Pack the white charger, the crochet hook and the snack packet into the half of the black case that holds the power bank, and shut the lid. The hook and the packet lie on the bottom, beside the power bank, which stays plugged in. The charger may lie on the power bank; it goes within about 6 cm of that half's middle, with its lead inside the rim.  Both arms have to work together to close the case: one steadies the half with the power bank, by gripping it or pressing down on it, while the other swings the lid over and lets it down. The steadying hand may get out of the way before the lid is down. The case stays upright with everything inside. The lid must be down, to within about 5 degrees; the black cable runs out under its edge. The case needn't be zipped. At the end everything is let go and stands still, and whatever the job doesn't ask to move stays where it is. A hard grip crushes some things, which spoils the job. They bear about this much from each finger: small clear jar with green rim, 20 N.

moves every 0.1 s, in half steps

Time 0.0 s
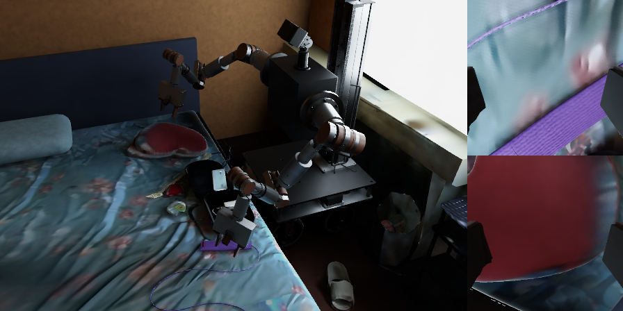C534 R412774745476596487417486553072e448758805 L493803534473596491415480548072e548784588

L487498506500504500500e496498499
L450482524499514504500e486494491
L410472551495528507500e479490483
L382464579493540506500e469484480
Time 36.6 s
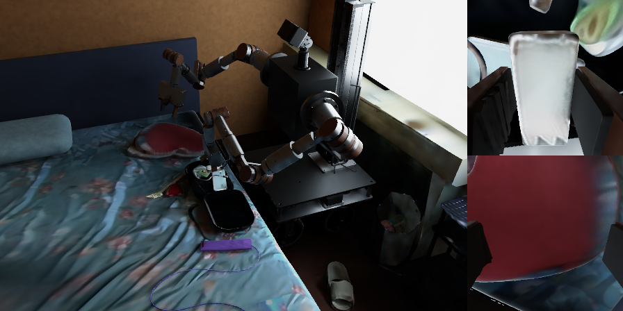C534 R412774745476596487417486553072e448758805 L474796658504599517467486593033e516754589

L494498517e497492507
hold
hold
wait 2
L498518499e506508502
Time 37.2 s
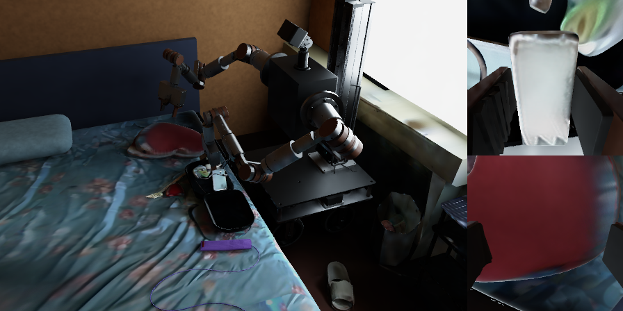C534 R412774745476596487417486553072e448758805 L473797659504598518467485593033e516754590

L498552499e516526502
L502560501e518530503
L504532500e510516502
L503506499
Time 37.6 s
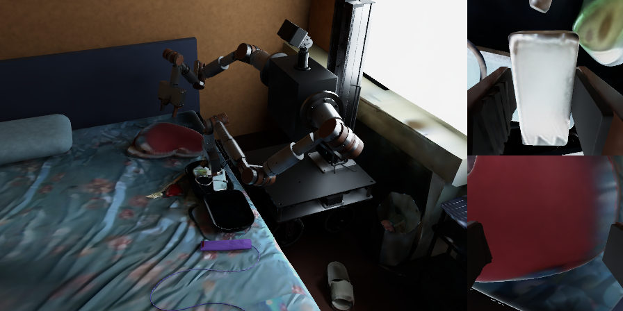C534 R412774745476596487417486553072e448758805 L474805659504598517467485593033e519758590

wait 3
L500502500
L500504500
L500506500
L499506502
L500506500
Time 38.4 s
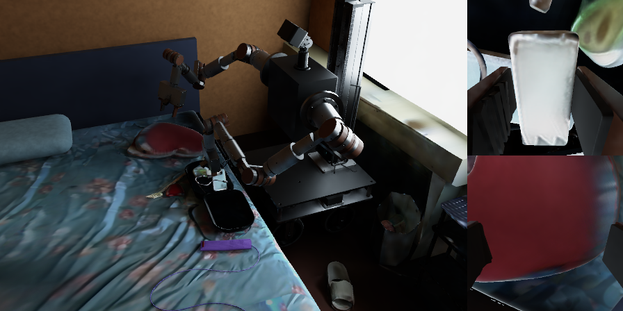C534 R412774745476596487417486553072e448758805 L474806659504598518467485593033e519758590

L500504500
L500504500
L500504500
L500506500
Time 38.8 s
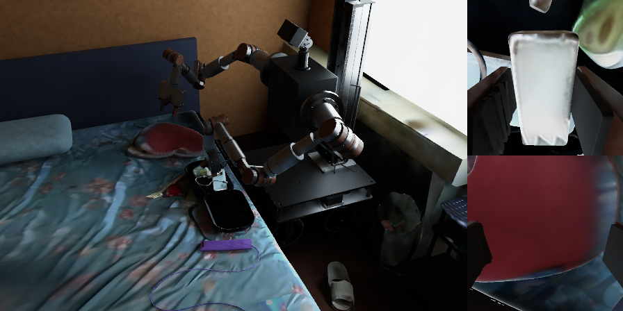C534 R412774745476596487417486553072e448758805 L474806659504598518467484593033e519758590

L500506500
L500506500
L500504500
L500504500
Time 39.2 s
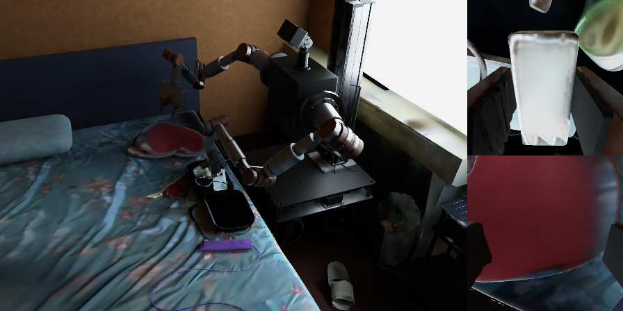C534 R412774745476596487417486553072e448758805 L474807659504598518467484593033e519758590

L500500500
L500500500
L500500500
hold
L500500500500500500518
L500500500500500500518
L500500500500500500507
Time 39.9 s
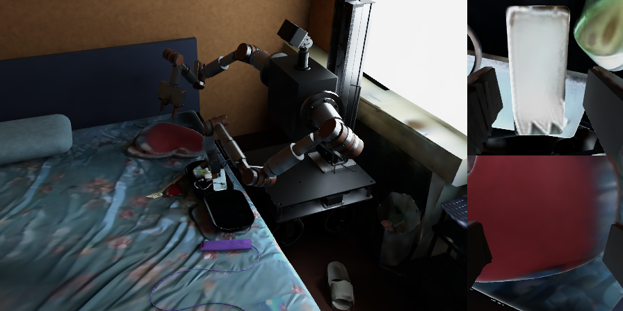C534 R412774745476596487417486553072e448758805 L474807659504598518467484593050e519758590

hold
hold
hold
L500490500
L500480500
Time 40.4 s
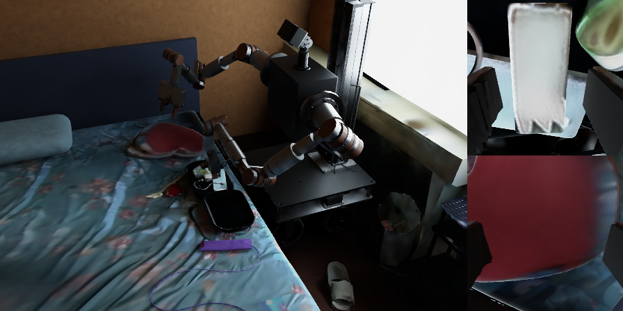C534 R412774745476596487417486553072e448758805 L474807659504598517467485593050e519758590

L501454498
L500430496
L505432481501510503500
L512446462500520504500
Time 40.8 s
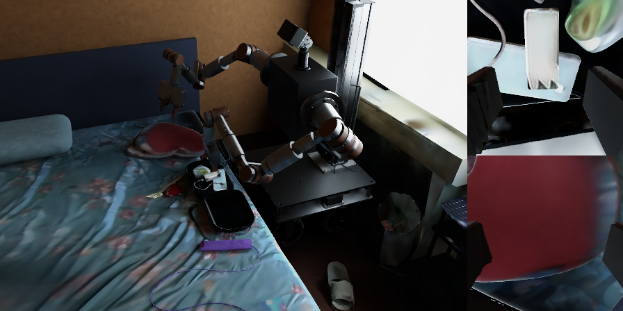C534 R412774745476596487417486553072e448758805 L475794656504598517472484595050e516754588

L516454446500522504500e487486444
L519454443502524505500e489486440
L509474465501514503500
L501494492
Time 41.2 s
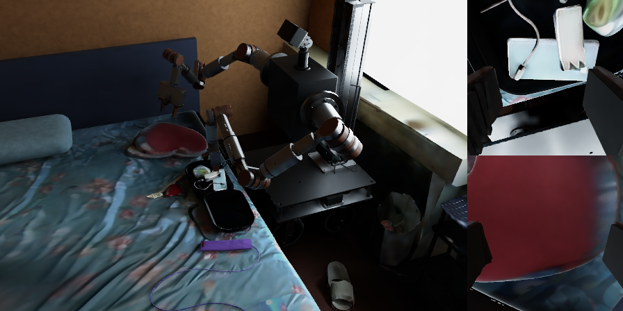C534 R412774745476596487417486553072e448758805 L478787647504598518484483597050e515753579

hold
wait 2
L501508481501500498500e503506486
L508526434502496490500e517524451
L518544374503492480500e536542407
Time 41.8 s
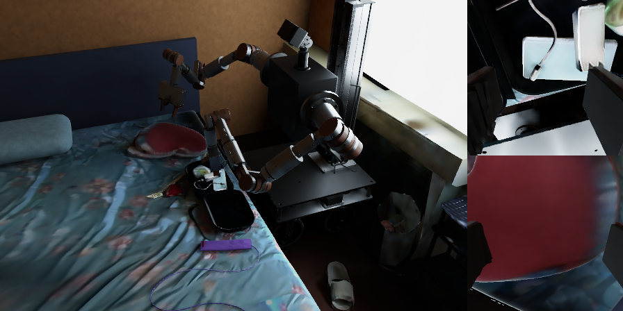C534 R412774745476596487417486553072e448758805 L479790638508598519482483597050e518755571

L533556324507488475500e558552370
L548556294507486475500e580550346
L564546280504486478500e596538344
L574530288502488484500e603522353
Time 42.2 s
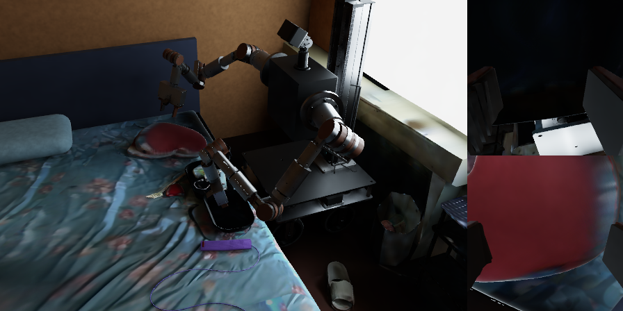C534 R412774745476596487417486553072e448758805 L490800596523594525471482594050e533764543

L575514314502490490500e600506373
L564502355498494493500e582494403
L542498413498496495500e549492444
L517500468e519496479
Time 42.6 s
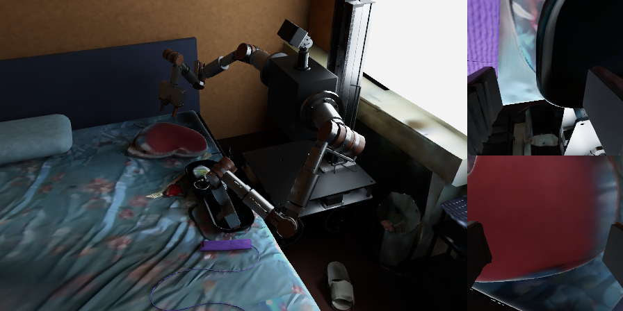C534 R412774745476596487417486553072e448758805 L501801570526593525467484593050e547764525

L502500494
hold
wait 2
R506508489501496498500e500504494
R525526458500482494500e504516474
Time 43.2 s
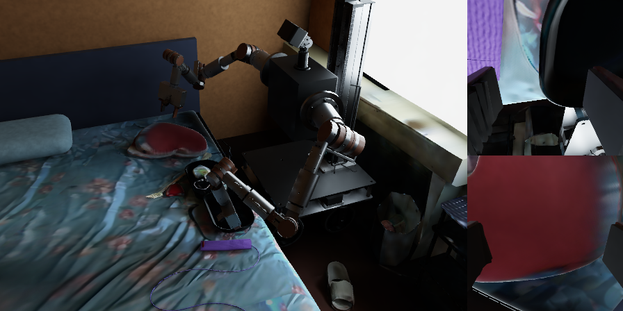C534 R414776743478597487415487550072e449759803 L501801570526593525467484593050e548764524

R553546417501466487500e506528445
R581560383502452484500e511536421
R607564359502438484500e514538401
R630560348501428485500e520536390
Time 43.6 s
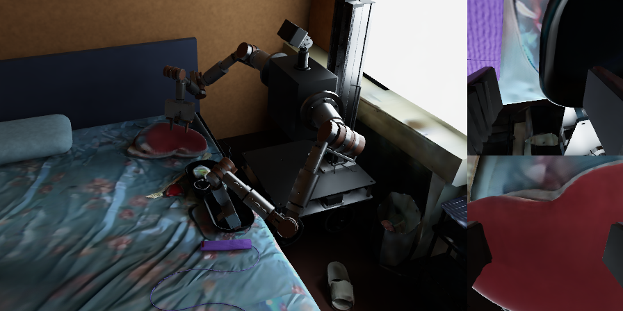C534 R432788718495598483401497513072e451766787 L501801570526593525467484593050e548764524

R646550348501424487500e525528383
R651540361501424492500e527520384
R648528381499428497500e528512393
R632518407500438500500e526504409
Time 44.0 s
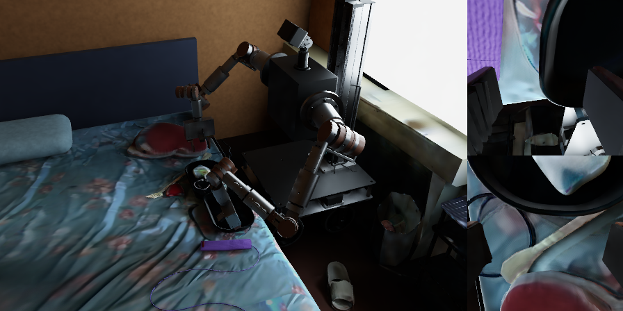C534 R462796691509598484408502460072e456770765 L501801570526593525467484593050e548764524

R602510434500452500500e521500429
R559504463499472502500e514498458
R522502487499490502500e504498484
R505500498
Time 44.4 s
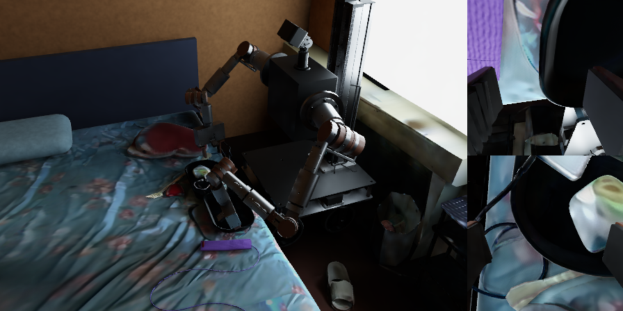C534 R473797684510598486417501445072e459770757 L501801570526593525467484593050e548764524

hold
hold
hold
R501512496500500500460 L504508501500500500495
R501522492501500498460 L505516504500500500495
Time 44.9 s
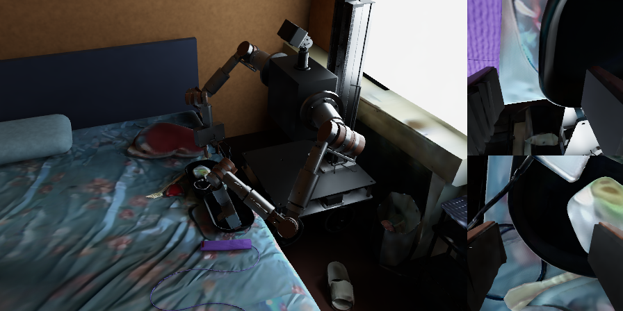C534 R473798684510598485417501445045e459770757 L502802570526593525467484593047e548764524

R501526492501500498460 L507520505500500500490
R503528493500500500464 L507520505500500500490
R503526493500500500478 L507520505500500500490
R502520494 L505516504500500500490e507500492
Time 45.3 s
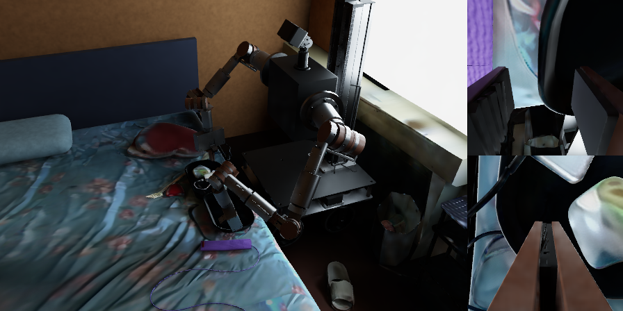C534 R473804682511598486416501445000e461772758 L503806571526593526467484593034e550766525

R503520497 L504510501500500500493e505496491
R503520497 L503504497
R503520497 L500502500
R503518497 L500502500
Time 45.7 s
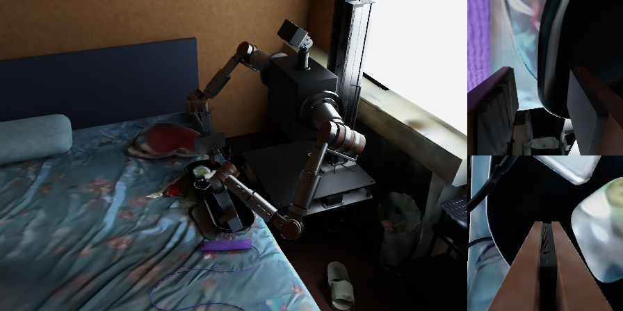C534 R474808681511598486416501445000e462774759 L503807571526593525467484593030e551766524

R503516499 L502504501
R503514499
R503512499
R500508500
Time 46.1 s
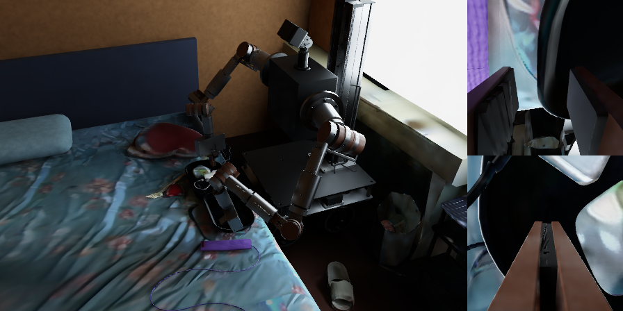C534 R474811681511598486416501445000e463775759 L503807572526593526467484593030e551766524

R500508500 L502506501
R503510499 L502508501
R503508499 L504508501
R501508498 L503508503
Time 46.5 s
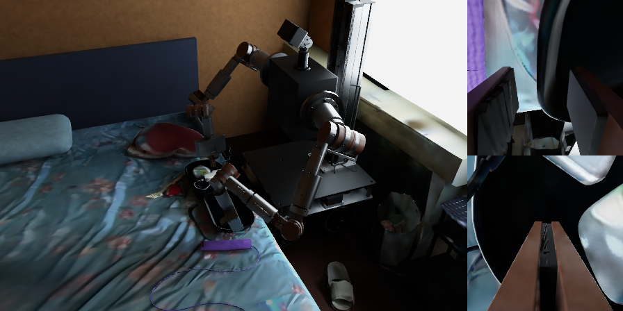C534 R474812681511598486416501445000e464775760 L504809572526593526467484593030e552766524

R501508498 L501508503
R502506501 L502506501
R502506501 L502504501
R500506500 L501504503
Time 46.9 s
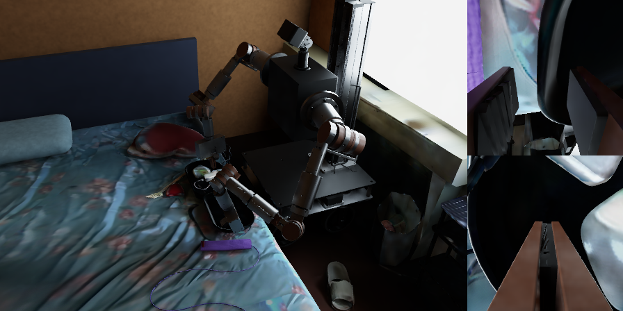C534 R474814680511598486416501445000e464776760 L504810572526593526467484593030e552767524

R501504498 L501506503
R501504498 L502504501
R500506500 L502504501
R502506501 L502504501
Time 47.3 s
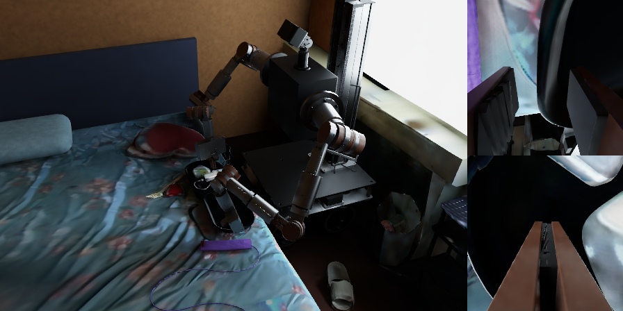C534 R474815680511598486416501445000e464776760 L504811572526593526467484593030e553767524

R502504501 L502504501
R500504500 L502506501
R501506498 L502506501
R501506498 L500504500
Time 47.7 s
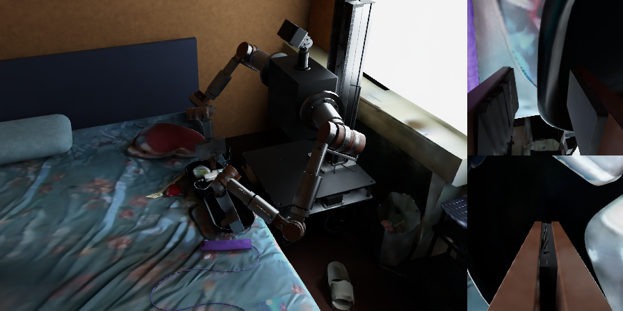C534 R475816680511598486416501445000e465776760 L505812572526593526467484593030e553768524

R500504500 L501504503
R500504500
hold
hold
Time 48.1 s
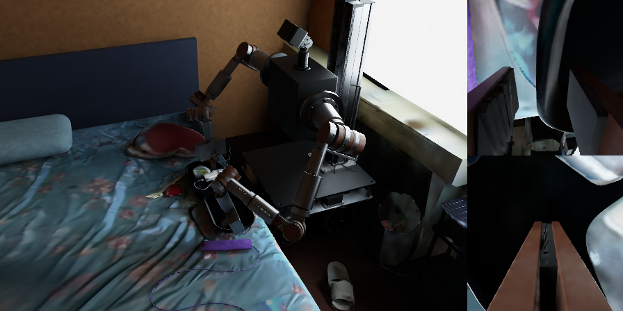C534 R475816680511598486416501445000e465776761 L505812573526593525467484593030e553768524

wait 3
R500504500
R500506500
R500506500
R500504500
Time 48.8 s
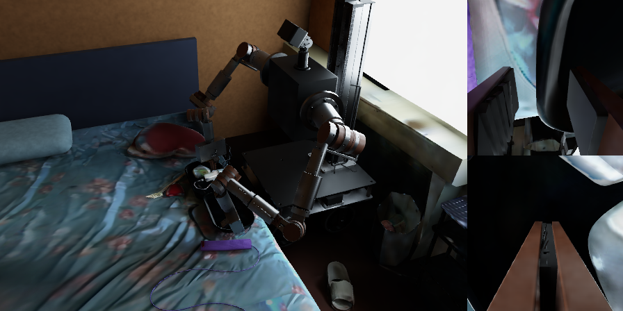C534 R475817680511598486417501445000e465777761 L505812573526593525467484593030e553768524

R500504500
R500504500
R500504500
R500506500
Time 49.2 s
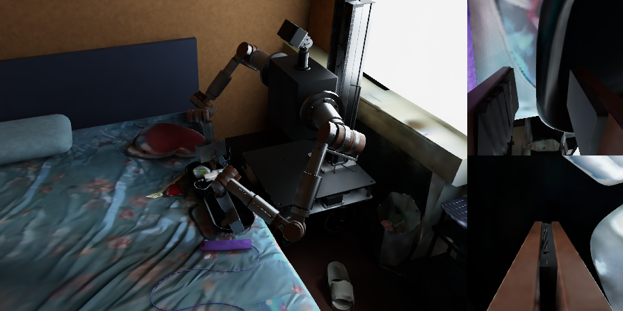C534 R475818680511598486417501445000e465777761 L505812573526593525467484593030e553768524

R500506500
R500504500
R500500500
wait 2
R499498502
R499496502
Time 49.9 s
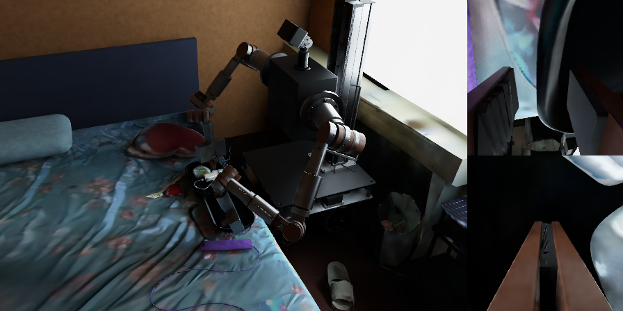C534 R475818680511598485417501445000e466777761 L505812573526593525467484593030e553768524

hold
hold
R500502500
R500504500
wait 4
L500500500500500500495
L500500500500500500495
L500500500500500500494
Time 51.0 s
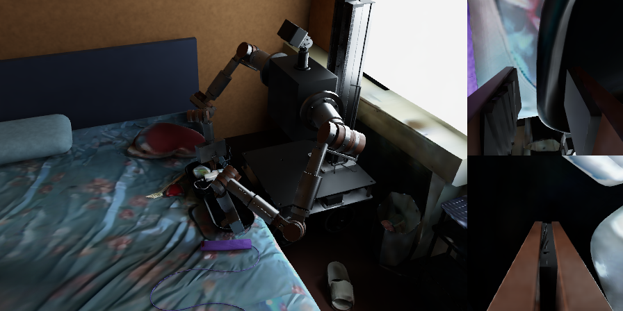C534 R475818680511598485417501445000e466777761 L505812573526593525467484593025e553768524

L500500500500500500494
L500500500500500500494
L500500500500500500494
L500500500500500500494
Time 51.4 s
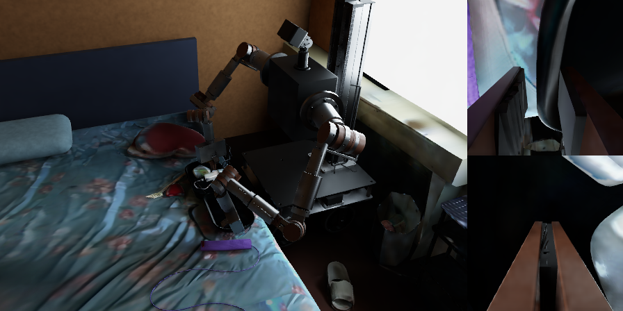C534 R475818680511598485417501445000e466777761 L505812573526593525467484593018e553768524

L500500500500500500494
L500500500500500500494
L500500500500500500495
L500500500500500500495
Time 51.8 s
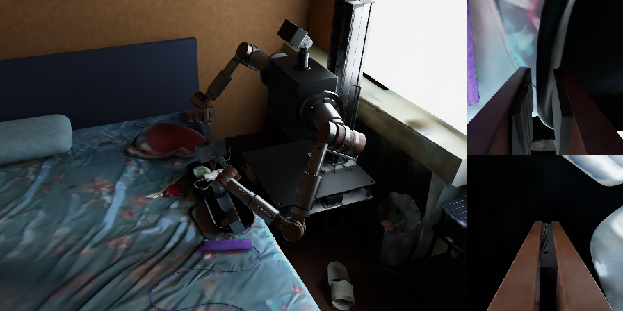C534 R475818680511598485417501445000e466777761 L505812573526593526467484593010e553768524

L500500500500500500495
L500500500500500500495
L500500500500500500495
L500500500500498500495
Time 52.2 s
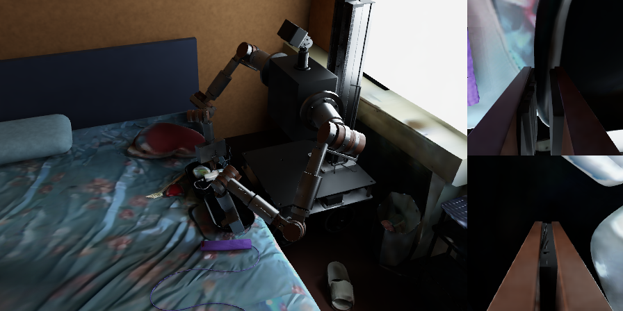C534 R475818680511598485417501445000e466777761 L505812573526593525469483594007e553768524

L500500500500498500495
L498500499500498500495
L498470499488500493507
L500440500475500488500
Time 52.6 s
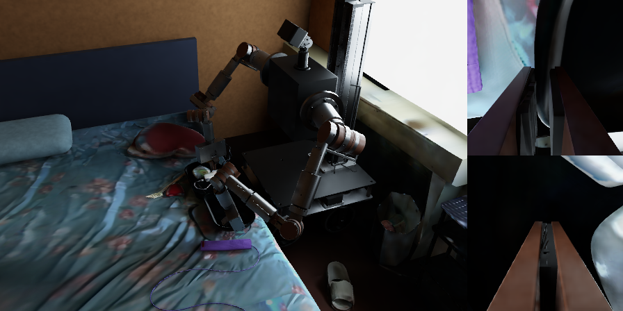C534 R475818680511598485417501445000e466777761 L506808573530593520467491594007e549766526

L493424508470502489500
L491420512468504488500
L487420517466504487500e407418525
L485420522469504486500e407406525
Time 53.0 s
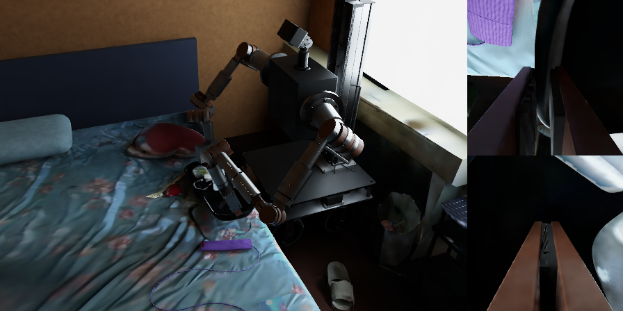C534 R475818680511598485417501445000e466777761 L504792575540592497467518593007e532755532

L489452511481504493500
L494486504
hold
hold
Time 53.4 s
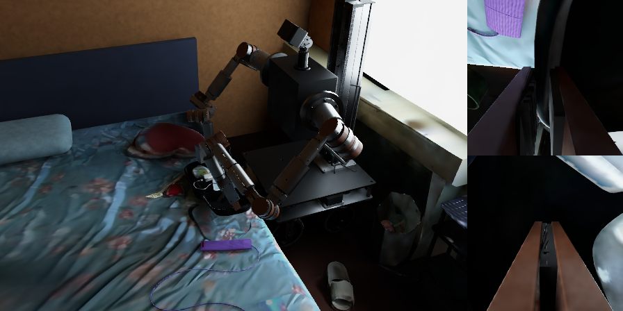C534 R475818680511598485417501445000e466777761 L503788576542591492468523592007e527749533

L500504500517502506540
L499508502531502514540
L503510499534502517540e550494431
L503510499534502517526e556492431
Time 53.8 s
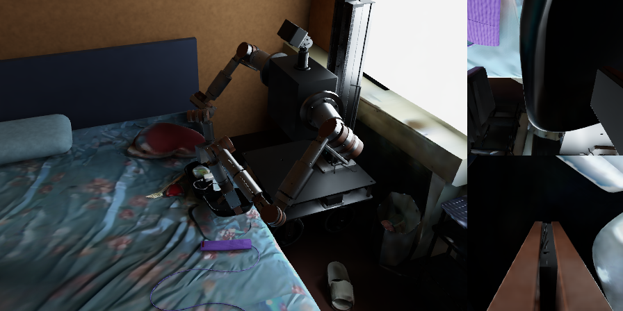C534 R475818680511598485417501445000e466777761 L502790577531594511466500594065e535750525

L500508494530502516512
L501510498533502515500
L502510501535502515500
L501512503534500517500
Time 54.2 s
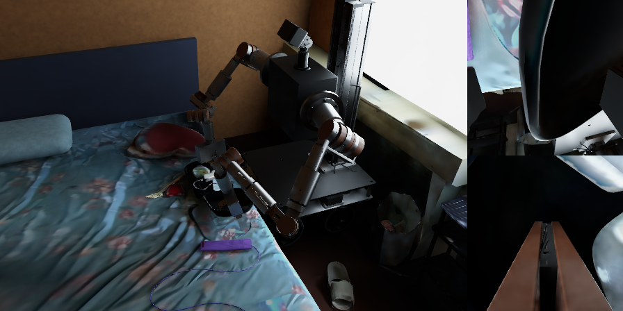C534 R475818680511598485417501445000e466777761 L502791578520592534467473591072e548754516

L499514504532498517500
L498516506532498517500
L495516513525498514500
L494516517516498508500
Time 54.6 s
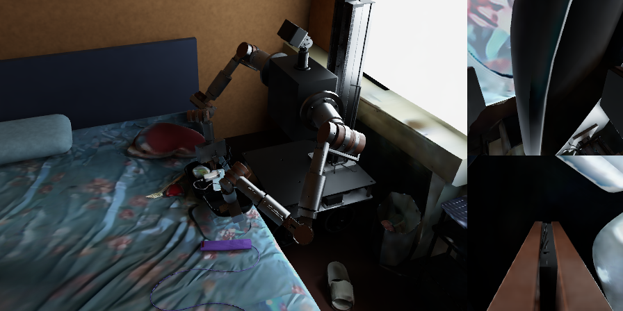C534 R475818680511598485417501445000e466777761 L501794580509585552468453582072e560760513

L491514522514500509500
L490514522514500509500
L490514520512500507500
L493464519519500512500
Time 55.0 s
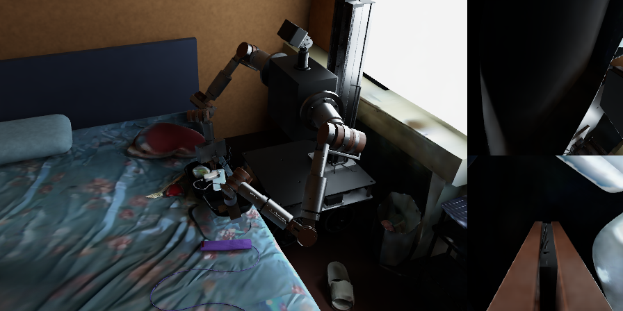C534 R475818680511598485417501445000e466777761 L499795585503579561470442576072e563764514

L493412519526502516500
L487402523517500513500
L483410532503500508500
L480416542498502506500
